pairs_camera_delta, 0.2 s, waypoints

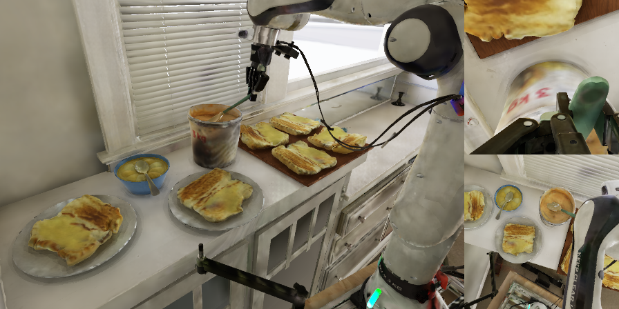R 66 -194 986, -18 88 43, 33 47 -82, 21. Camera 543, 2 -86 -50

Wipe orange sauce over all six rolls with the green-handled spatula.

position x=+3 y=+8 z=+14 rotation rx=+1.5 ry=+0.7 rz=-0.9 grip=-21
